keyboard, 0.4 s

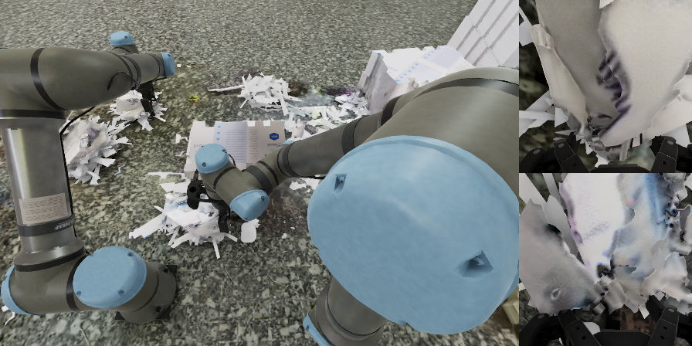R -102 738 337, 0 100 0, -1 0 100, 88. L -476 738 860, 0 100 -1, -16 1 99, 88. Camera 744, 0 82 57, 100 0 0

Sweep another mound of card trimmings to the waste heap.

R> a24 s1 L> a24 s4
